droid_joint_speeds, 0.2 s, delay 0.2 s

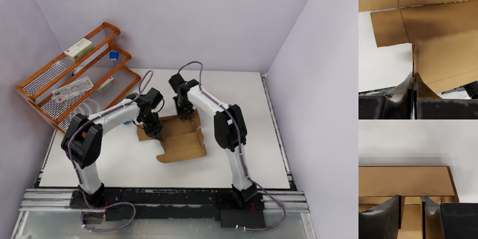R joints 33 129 110 -58 5 20, 387 -61 53, 23 4 -97, 21 -98 1, 22. L joints -34 104 77 -52 15 -52, 252 46 88, 1 -33 -94, 28 -91 32, 2. Camera -184 1 969, 52 -4 -85, 0 -100 5

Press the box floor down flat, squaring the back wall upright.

[0.03, -0.22, -0.32, 0.19, -0.17, 0.07, 0.90, 0.00, -0.01, 0.00, 0.00, 0.00, 0.00, 1.00]
